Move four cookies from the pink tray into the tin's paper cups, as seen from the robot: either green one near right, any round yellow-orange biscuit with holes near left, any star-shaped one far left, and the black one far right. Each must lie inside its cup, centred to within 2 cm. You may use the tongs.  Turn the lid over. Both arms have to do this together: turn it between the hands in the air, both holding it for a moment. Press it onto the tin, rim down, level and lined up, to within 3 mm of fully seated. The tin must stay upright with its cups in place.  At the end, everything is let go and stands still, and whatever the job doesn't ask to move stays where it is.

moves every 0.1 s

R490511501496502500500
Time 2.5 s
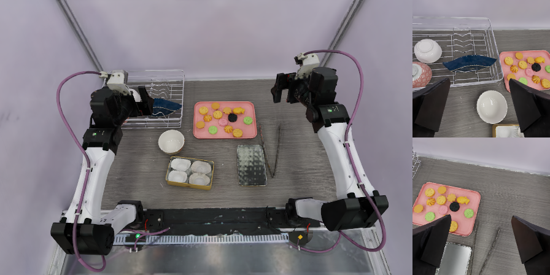C559 R568653394481537591598500520090 L438655385518529594598486486091

R480523502493503500500
R480524502492503500500
R476532502490504499495
R478534503489507499495
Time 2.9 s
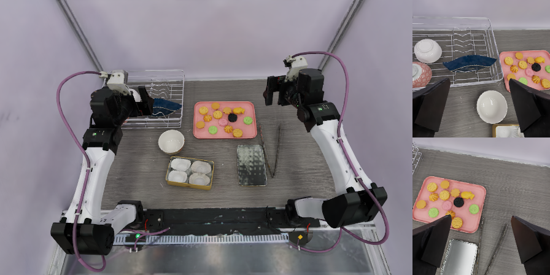C559 R561660394482544588598501520087 L438655385518529594598486486091

R475536503488508499500
R481529502491507499500
R483530502490508499500
R482529502491509499500
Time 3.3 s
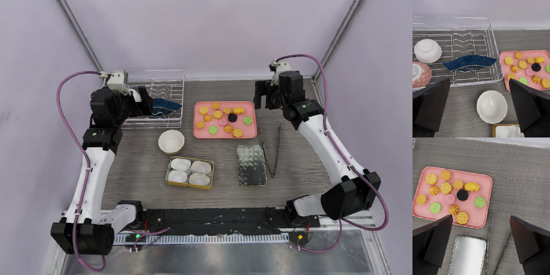C559 R554670395486553584599502516085 L438655385518529594598486486091

R475533502490509499500
R479526502492507500500
R480524503492508500493
R481520504492509500493
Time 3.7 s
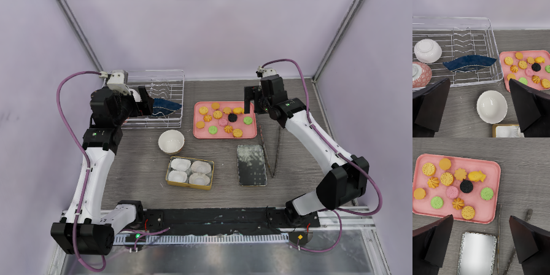C559 R546681395490563577599502511081 L438655385518529594598486486091

R474523505492509500495
R478515504494507500500
R478515504494507500500
R478513504494508500500
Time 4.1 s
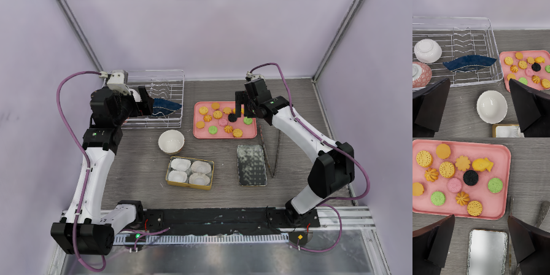C559 R539691396494571570600502506079 L438655385518529594598486486091

R472517507493508500500
R477514504495507500500
R478519502493507500494
R478518502493508500494
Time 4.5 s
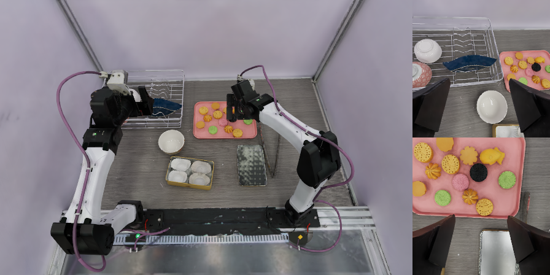C559 R532699397497577564600502502075 L438655385518529594598486486091

R471519506492508500495
R476515504494506499500
R477520501493506499500
R478520500492507498500
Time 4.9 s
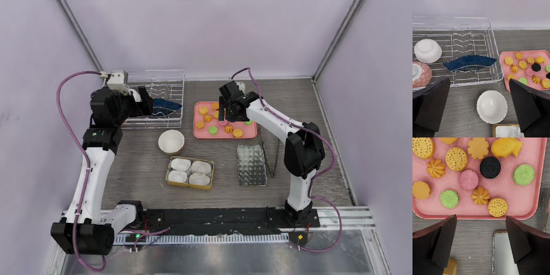C559 R524707398499582557600502497073 L438655385518529594598486486091

R472522503492508499500
R477517503494506498500
R478521498492506498494
R481519498492506498494
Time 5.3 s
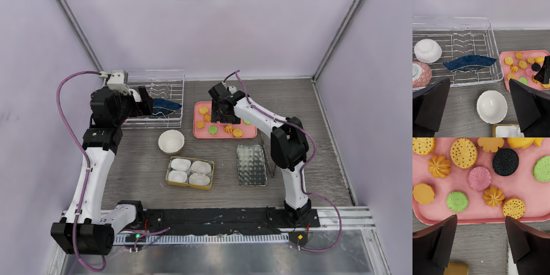C559 R517715399503587549600501492069 L438655385518529594598486486091

R478516502493507499495
R479518499493505498500
R485513495493504498500
R488509494494503498500
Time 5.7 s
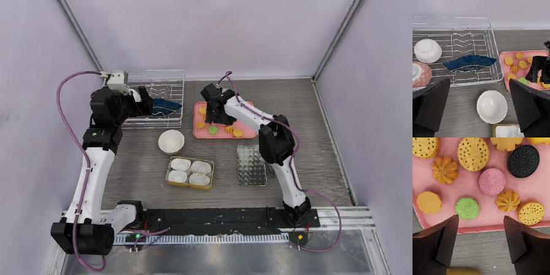C559 R511722401505590544599500488067 L438655385518529594598486486091

R489505495495503499500
R489504496496502500500
R489505495496502499500
R490506494496501499500
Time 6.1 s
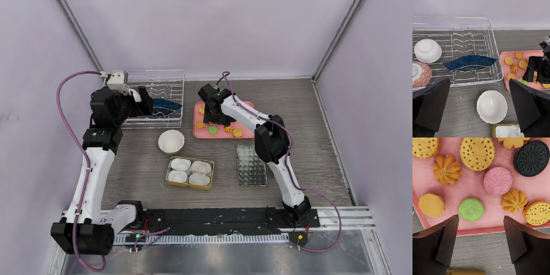C559 R509724401506591541599500486067 L438656385518529594598486486091

R490505495496501499500
R491505495496501499500
R492504495497501499500
R493501495497501499490
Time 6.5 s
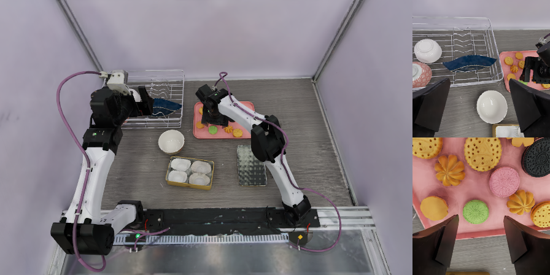C559 R507726401507592538599499484065 L438656385518529594598486486091

R495499494498500499490
R495497495499500500493
R497497495
R497497495
R497497495
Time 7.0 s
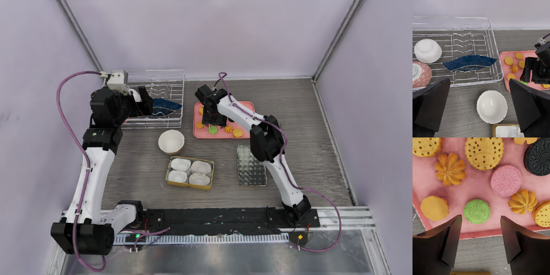C559 R506727401507592537599499484057 L438656385518529594598486486091

R498497495
R498497496
R499497499
R500497501
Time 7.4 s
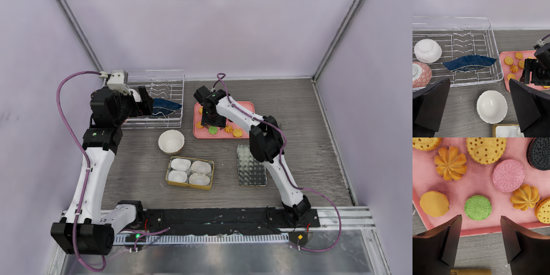C559 R506727399507593536599498485057 L438656385518529594598486486091

R500497502
R500497502
R500498502
R500498502
R500498502
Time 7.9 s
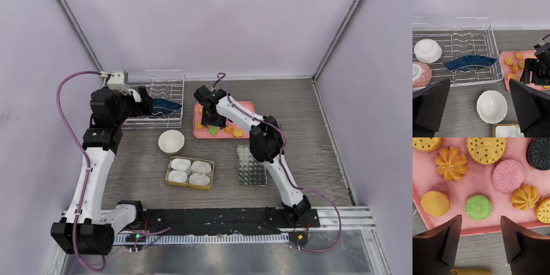C559 R505726400507593537599498484057 L438656385518529594598486486091

R501499502
R501500501
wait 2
R499510501
R496520501
R496525501
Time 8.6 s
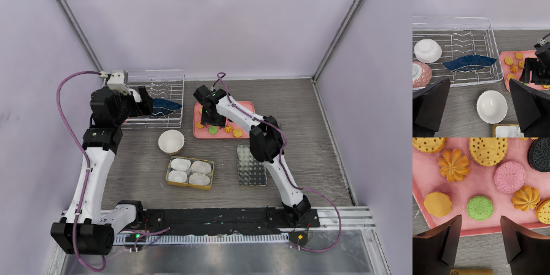C559 R505726400506592538599500484057 L438656385518529594598486486091

R497530500
R499529498
R500525498
R500520497
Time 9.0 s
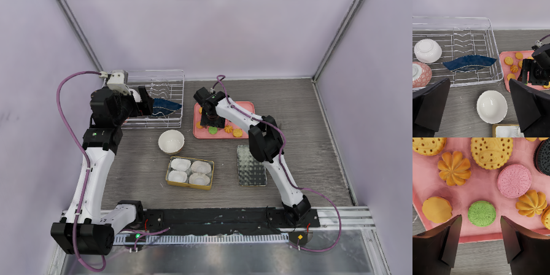C559 R504729401506592538599500484057 L438656385518529594598486486091

R500518497
R501517496498500498500
R501516496498500498500
R501516496498500498500
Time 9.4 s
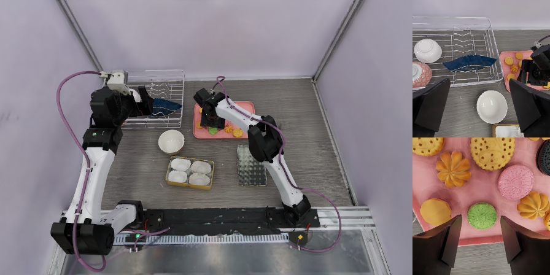C559 R504731401506592538599500484057 L438656385518529594598486486091

R501512496
R500506498
R499502499
R499502498500500499475
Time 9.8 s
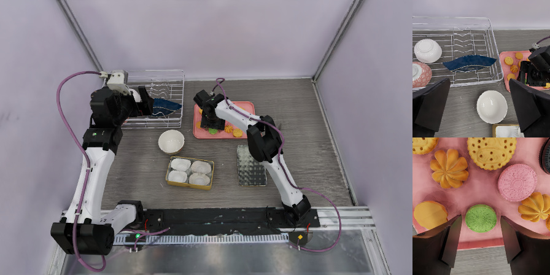C559 R504733401507593537599499484054 L438656385518529594598486486091

R500501498500500499475
R500502498499500499482
R501502499499500499489
R501502499499500499490
R501501499499500499490
R501484499
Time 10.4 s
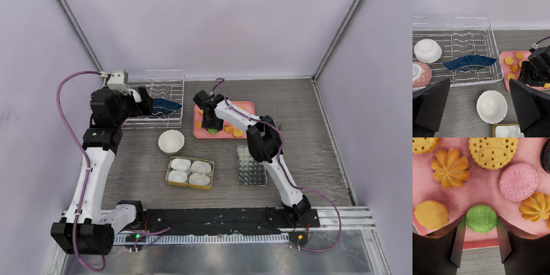C559 R504733401507592538599499484043 L438656385518529594598486486091

R501466499
R500445494
R499425490
R498431476
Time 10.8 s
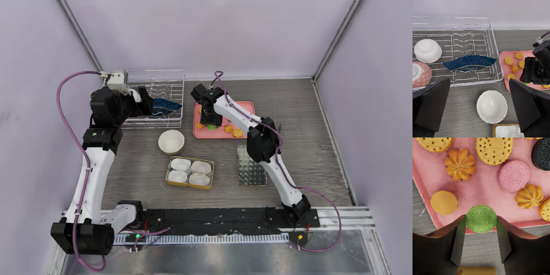C559 R502722400506592538599500484043 L438656385518529594598486486091

R499448462
R502468450497500498490
R503469462
R500462468503502503490
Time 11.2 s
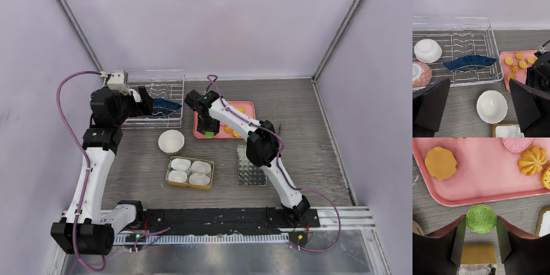C559 R500720387510594531599494487043 L438656385518529594598486486091

R498460470505503505490
R498464463505503505490
R495466472506502505490
R492467472506501506490
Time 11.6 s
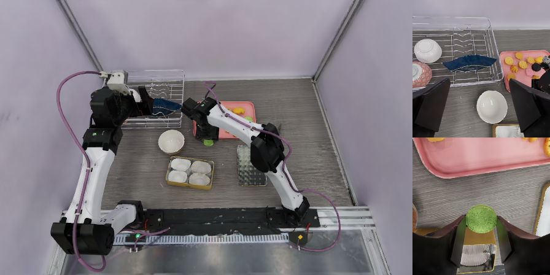C559 R498717375511595530599493487043 L438656385518529594598486486091

R492469473506502506490
R495472466506503505490
R496471474506503505490
R494470472506502506490
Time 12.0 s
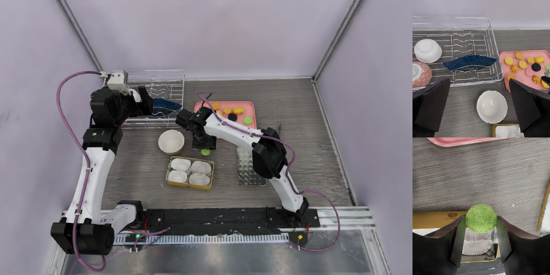C559 R495716363511595530599492487043 L438656385518529594598486486091

R494470472506503507490
R496472466505503506490
R496472474505503506490
R494475472505502506490
